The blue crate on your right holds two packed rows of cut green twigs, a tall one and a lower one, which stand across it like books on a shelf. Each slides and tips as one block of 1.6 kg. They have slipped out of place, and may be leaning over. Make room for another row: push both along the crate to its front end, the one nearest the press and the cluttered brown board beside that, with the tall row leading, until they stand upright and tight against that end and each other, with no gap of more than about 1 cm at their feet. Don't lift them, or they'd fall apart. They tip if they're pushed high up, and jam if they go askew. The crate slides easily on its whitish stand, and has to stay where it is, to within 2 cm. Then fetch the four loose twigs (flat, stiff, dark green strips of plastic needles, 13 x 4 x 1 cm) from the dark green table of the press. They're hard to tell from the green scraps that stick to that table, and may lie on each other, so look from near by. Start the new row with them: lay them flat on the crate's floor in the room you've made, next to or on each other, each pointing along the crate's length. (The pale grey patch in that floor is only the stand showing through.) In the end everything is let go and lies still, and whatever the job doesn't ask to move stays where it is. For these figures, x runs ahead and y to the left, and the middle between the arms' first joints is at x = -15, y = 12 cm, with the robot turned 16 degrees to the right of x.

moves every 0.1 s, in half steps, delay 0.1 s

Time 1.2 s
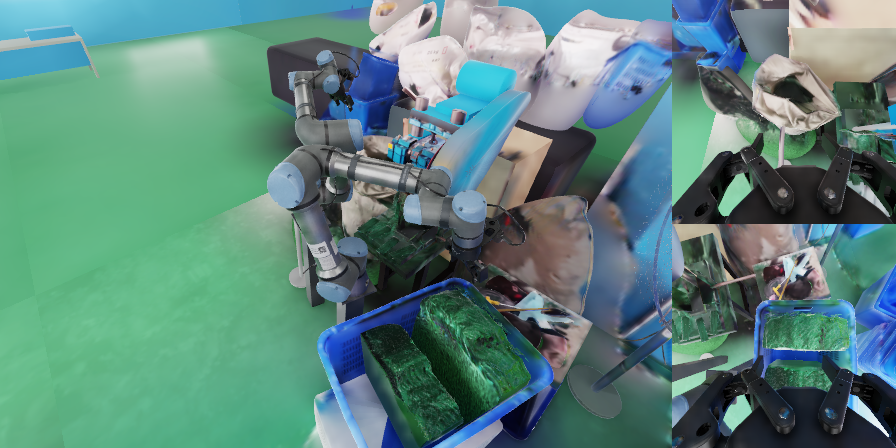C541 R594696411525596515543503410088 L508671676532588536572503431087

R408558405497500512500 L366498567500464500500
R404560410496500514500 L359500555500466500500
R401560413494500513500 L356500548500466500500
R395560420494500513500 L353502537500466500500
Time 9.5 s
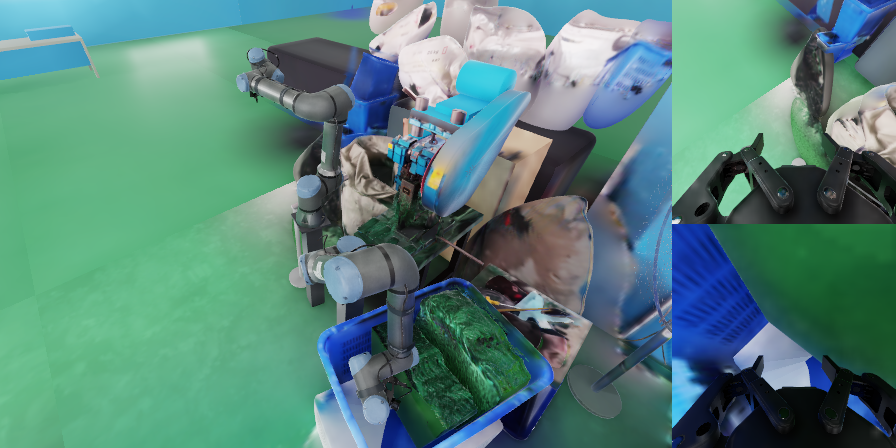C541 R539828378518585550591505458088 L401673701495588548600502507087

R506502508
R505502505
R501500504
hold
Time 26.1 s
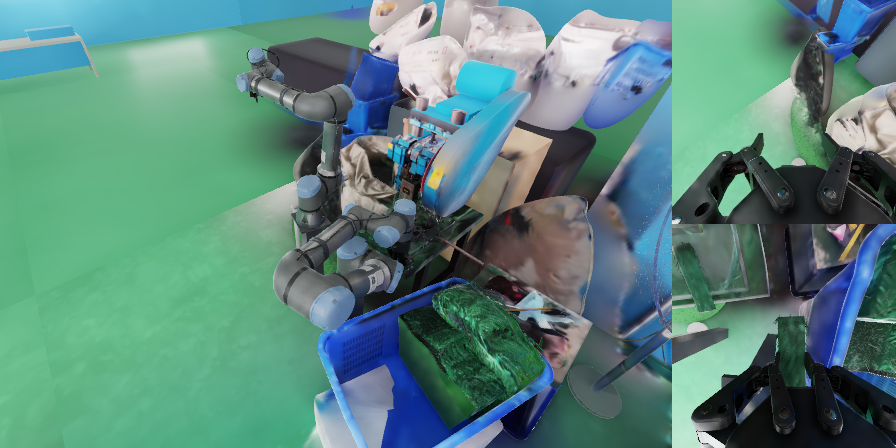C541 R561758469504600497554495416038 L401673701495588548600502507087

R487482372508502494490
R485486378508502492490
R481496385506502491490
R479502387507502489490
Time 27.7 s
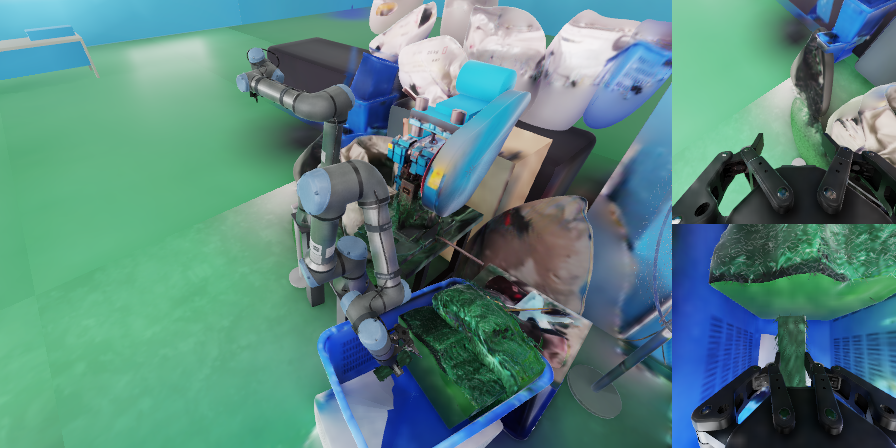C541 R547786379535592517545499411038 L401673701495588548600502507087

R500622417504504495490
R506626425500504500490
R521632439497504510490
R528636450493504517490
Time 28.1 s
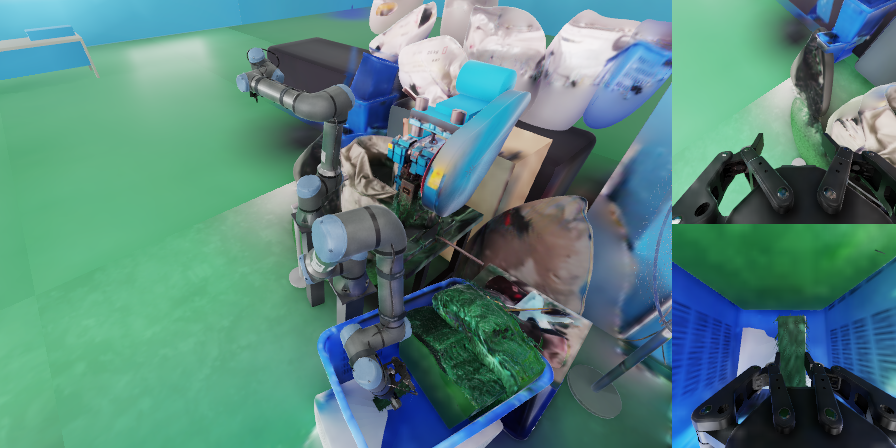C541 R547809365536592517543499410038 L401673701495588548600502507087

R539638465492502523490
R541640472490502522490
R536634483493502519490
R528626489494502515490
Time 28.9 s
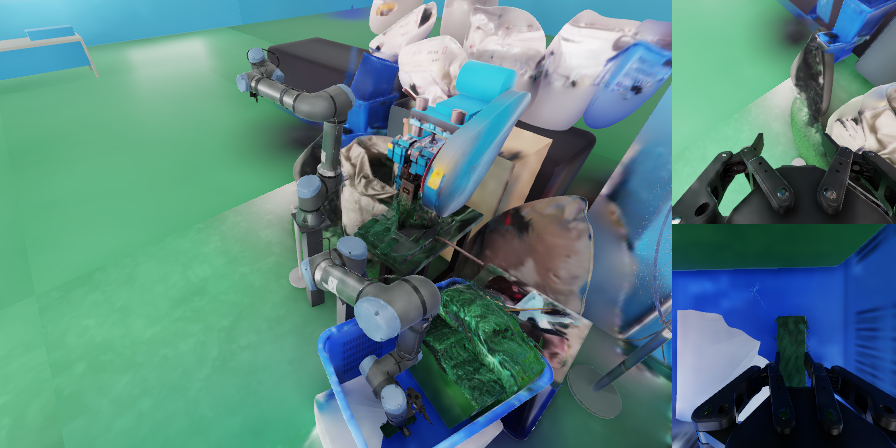C541 R556851359520598509541500409038 L401673701495588548600502507087

R502516499
R501508498
R501500498
hold
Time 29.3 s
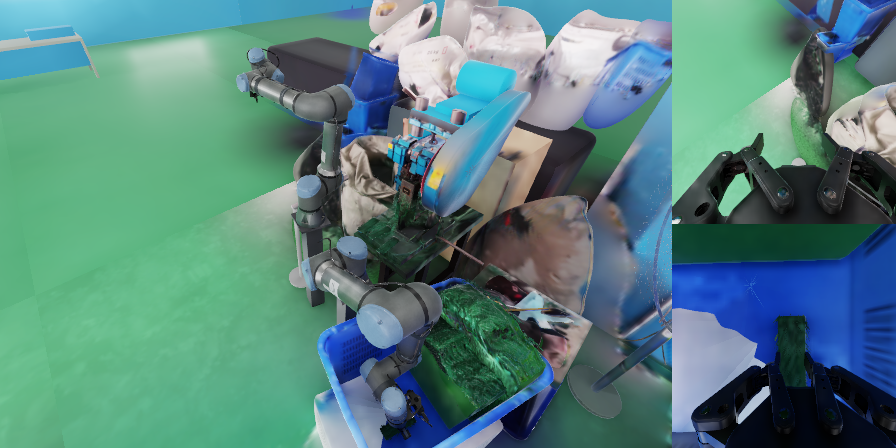C541 R557853359520598509541500409038 L401673701495588548600502507087

hold
R501506498
R499512498
R499518498
R499516498
R501516498
R500514500
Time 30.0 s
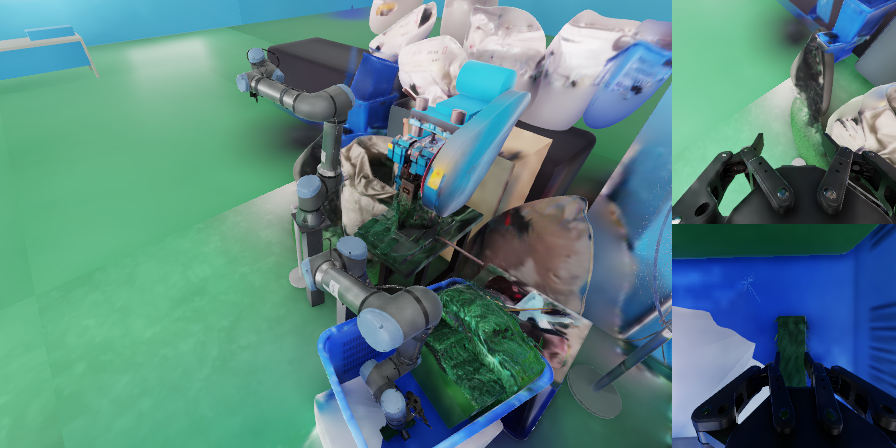C541 R556856358520598509541500409038 L401673701495588548600502507087

R500512500
R500508500
R501504498499500502515
R500502500499500502515
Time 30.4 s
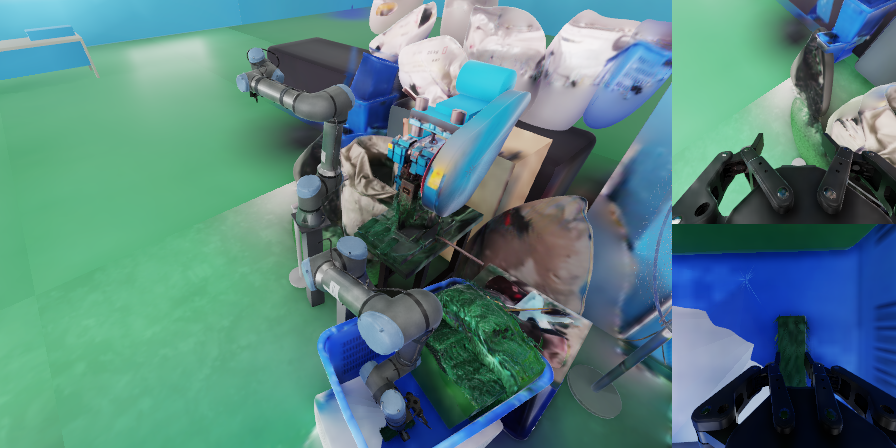C541 R556858358520598509541500409038 L401673701495588548600502507087

R502500501499500502515
R502498499500500500510
hold
hold
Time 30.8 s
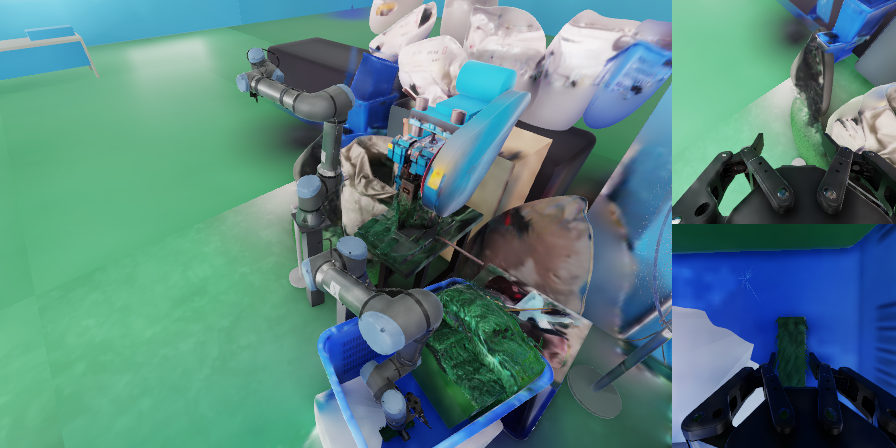C541 R556858358519598509541500409053 L401673701495588548600502507087

hold
R500482500
R498464499
R491418504504500495500
R486388505505500491500
R476362512509502484500
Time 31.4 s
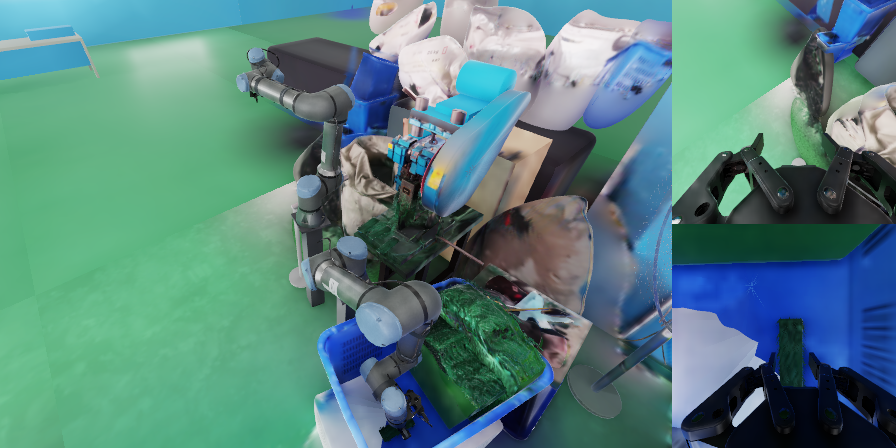C541 R556849358520597510541500409053 L401673701495588548600502507087

R469360516510502480500
R463360529512502478500
R463360538512502478500
R473364553510504486505
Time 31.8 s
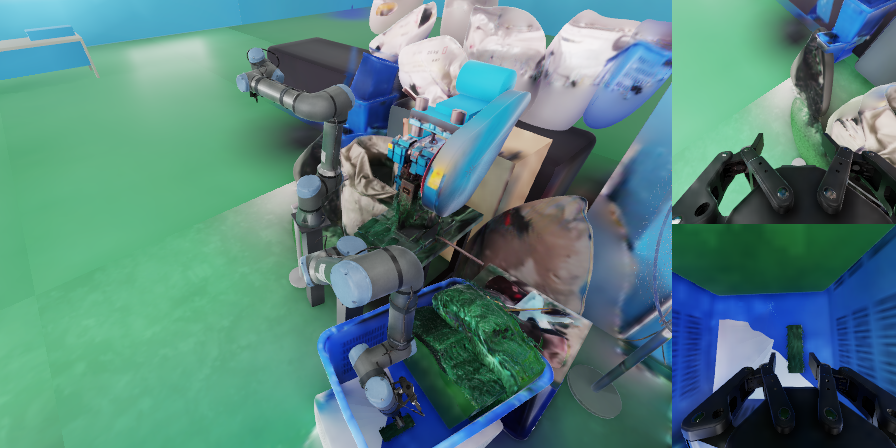C541 R550823362532593516541501409053 L401673701495588548600502507087

R481366561508504492505
R499374574503504503507
R507378583502502507500
R516386593499502512505
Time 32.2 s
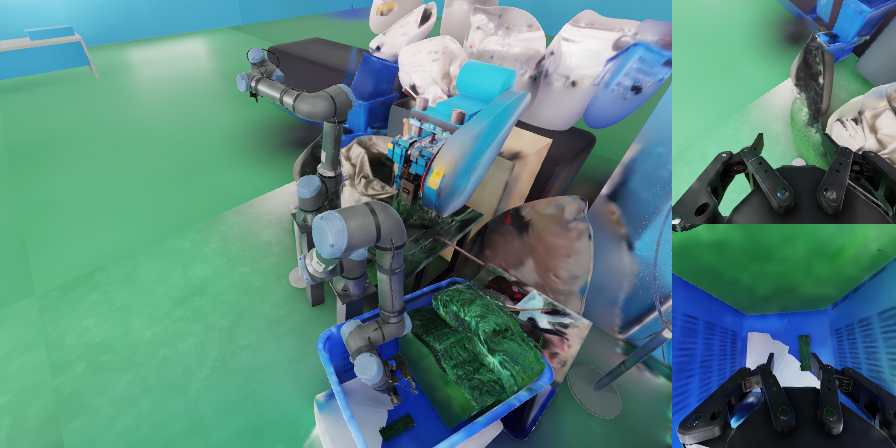C541 R548799374536591519538504408059 L401673701495588548600502507087

R517390596498502514500
R522398603498502516505
R521402607498502516500
R520410615497502518500
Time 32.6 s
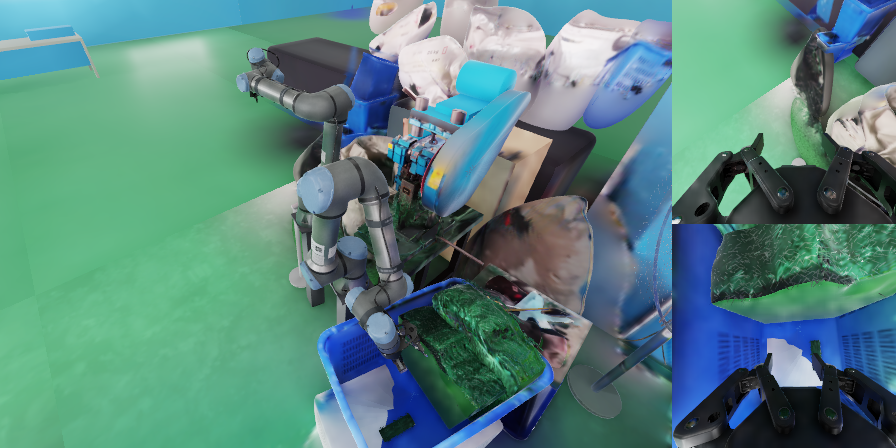C541 R551779391528594517537506407064 L401673701495588548600502507087

R519416619497500518500
R522428626495498517500
R521436630493498517500
R522450634491498518500
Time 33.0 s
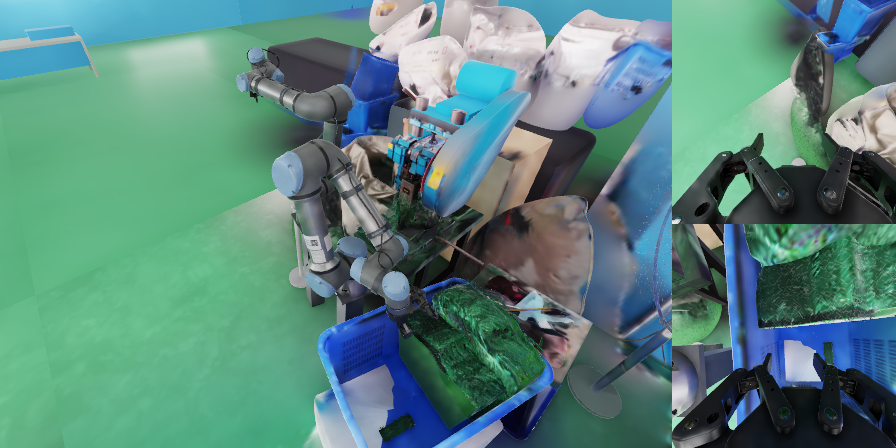C541 R555764413518597515536508407065 L401673701495588548600502507087

R521456636491496518500
R517472635491494516500
R514480632492492512500
R509494627493492511500
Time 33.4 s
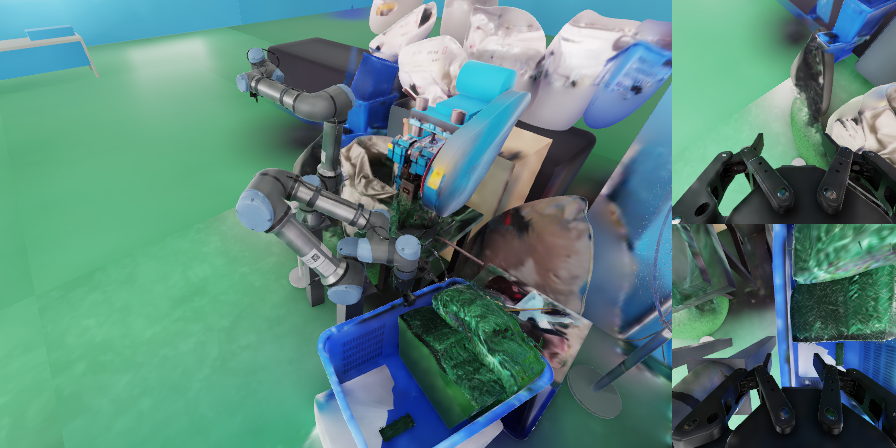C541 R559757438507599510538507408065 L401673701495588548600502507087

R508498624492490508500
R504508623492490506500
R500512622491488504500
R494518623491488502500
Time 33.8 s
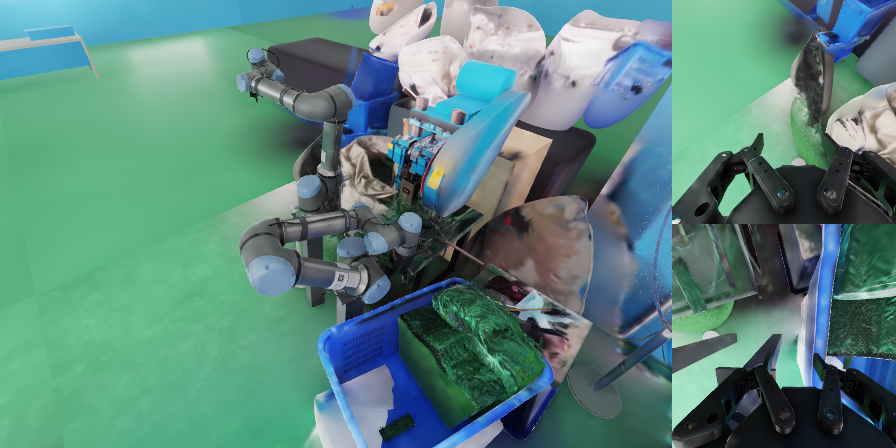C541 R560757461501600506543504410065 L401673701495588548600502507087

R489520624490486499500
R487528631491484495500
R484532636491482494500
R485538641494482492500
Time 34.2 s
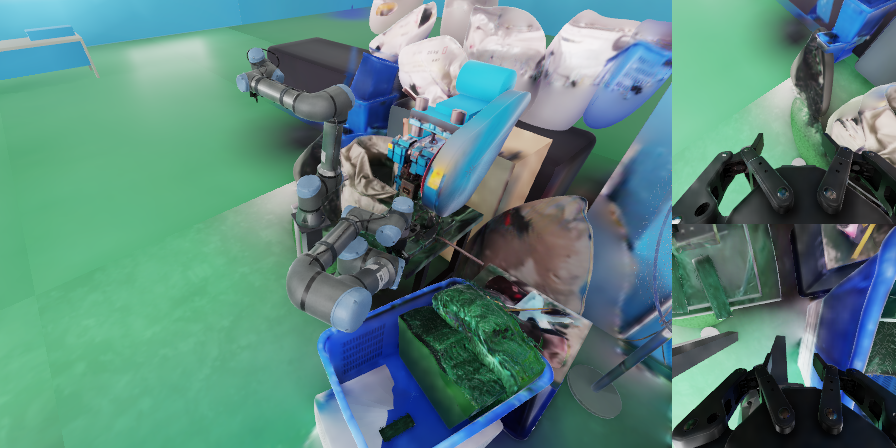C541 R558761484502600500551499414065 L401673701495588548600502507087

R487538641496482493500
R498546638500482492500
R504550638504482493500
R512554623508482494500
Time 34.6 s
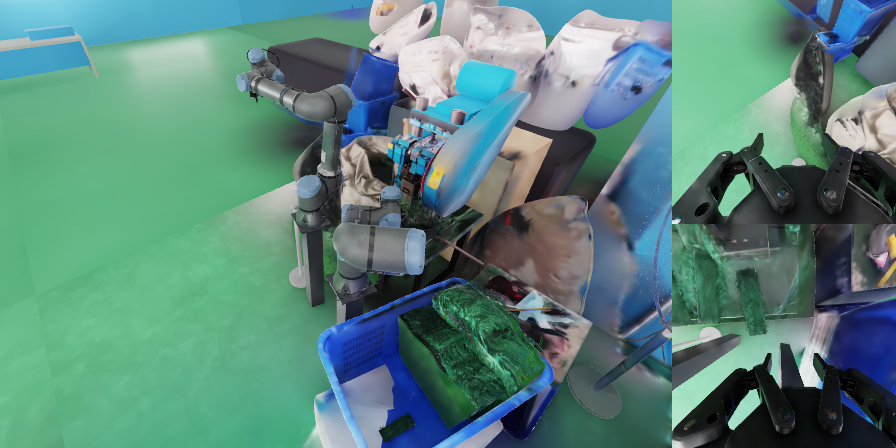C541 R557769513508600501561496421065 L401673701495588548600502507087

R515554612509482496500
R517546590511486497500
R515540575509488498500
R510528546507492498500
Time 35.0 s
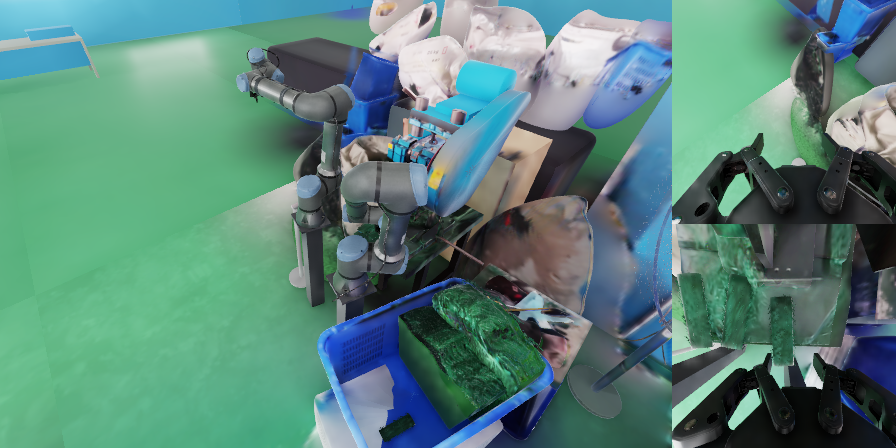C541 R559777529510599507568499427065 L401673701495588548600502507087

R508520531504494499500
R505508514
R503504505
hold
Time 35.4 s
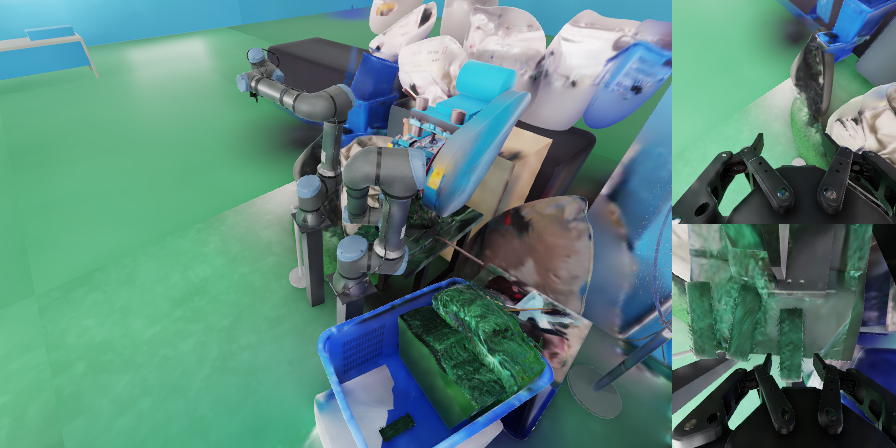C541 R561780535510599510570500429065 L401673701495588548600502507087

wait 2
R500506500
R501512502500502500500
R503518503
R505520504498504499500
R504520501
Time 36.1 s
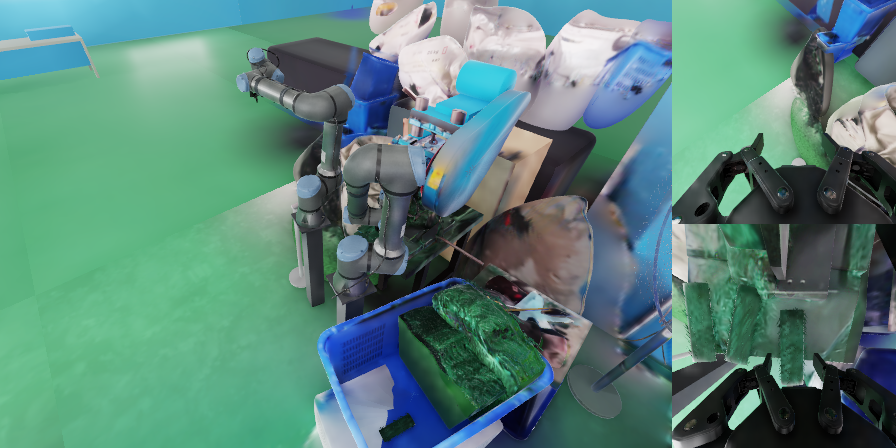C541 R561782536510599510570500428065 L401673701495588548600502507087

R503518503500504500500
R501514502
R502514499
R501512498
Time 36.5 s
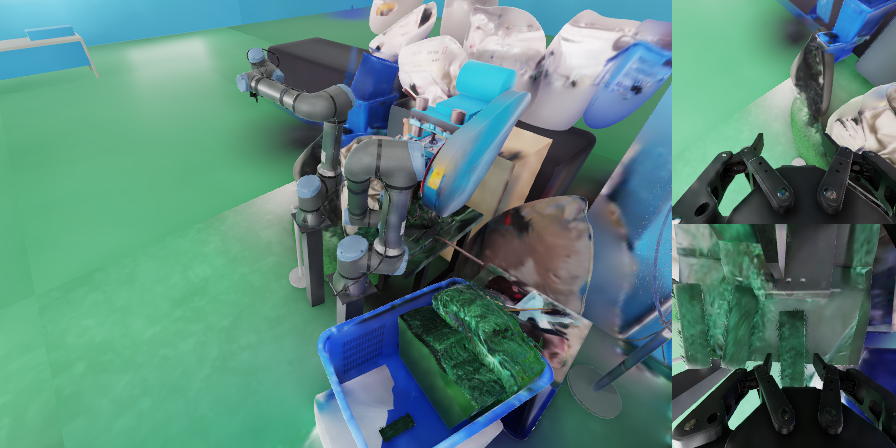C541 R562785536510599510568501427065 L401673701495588548600502507087

R501512498
R499510498
R499510498
R499508498
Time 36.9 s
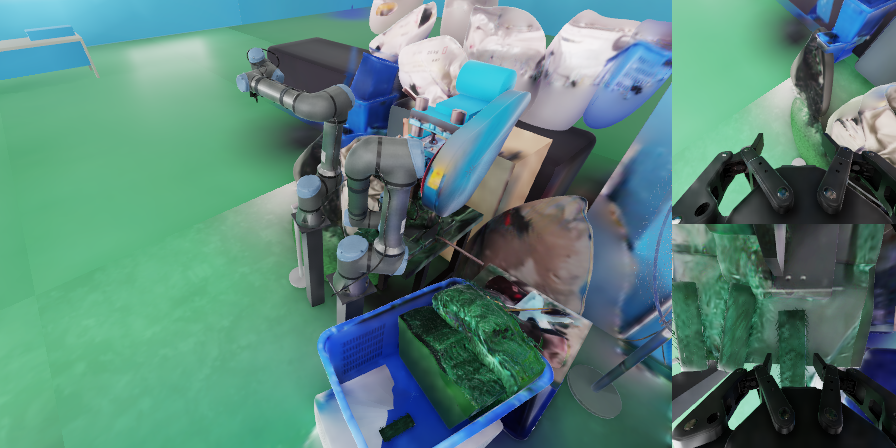C541 R562786536510599510568501427065 L401673701495588548600502507087

R500508500
R501504498
hold
hold
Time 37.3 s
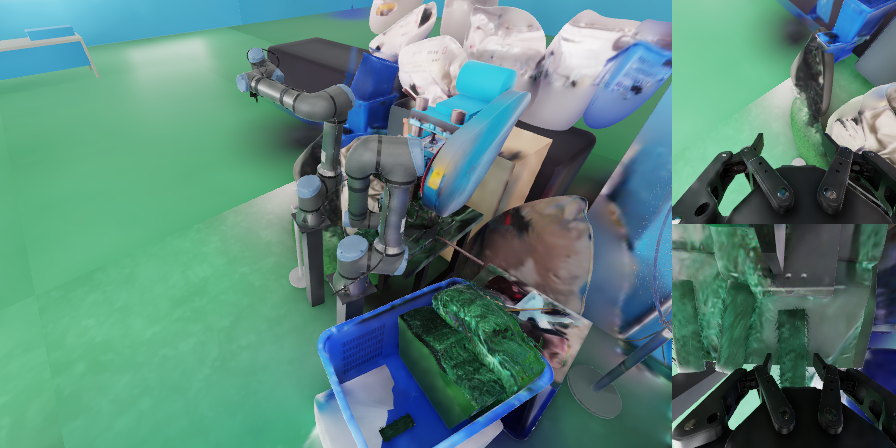C541 R562787536510599510568501427065 L401673701495588548600502507087

hold
hold
R498502499500500500460
R498500499500500500460
R500500500500500500460
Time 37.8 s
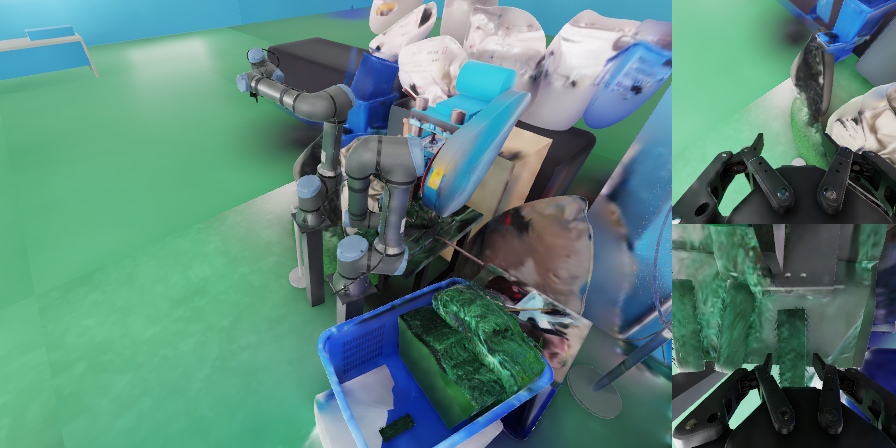C541 R562788536510599510568500427056 L401673701495588548600502507087

R500500500500500500460
R499500502500500500463
R499500502500500500463
R500500500500500500463
